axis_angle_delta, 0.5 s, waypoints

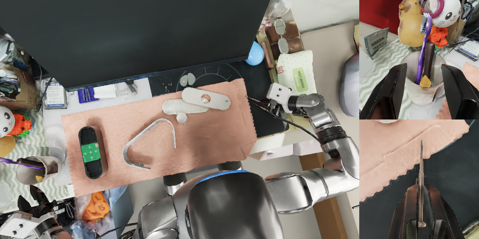R 215 -258 34, 29 51 -81, 82 -57 -6, 6. L 102 491 174, 80 52 -30, 55 -83 2, 36. Camera 165 55 750, 8 -2 -100, -22 -98 0

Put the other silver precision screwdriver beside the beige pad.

right position: 1.0 -2.7 -2.5; rotation: -0.10 -0.48 -0.87 6.6; gripper: 0.0
left position: 0.0 0.0 0.0; gripper: 3.7
